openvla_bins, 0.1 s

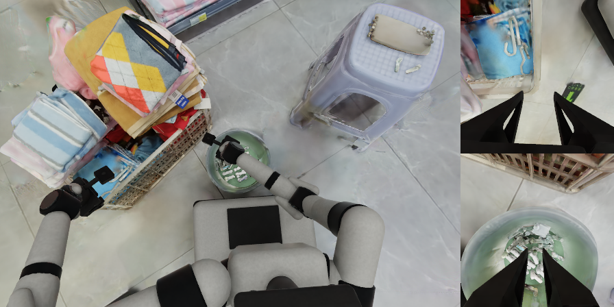R -28 -8 1164, -21 9 97, 44 -88 18, 23. L -429 148 855, 0 28 96, 71 68 -20, 50. Camera 1249, 0 -22 -98

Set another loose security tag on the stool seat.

128 128 128 128 128 128 68 128 128 128 128 128 128 142
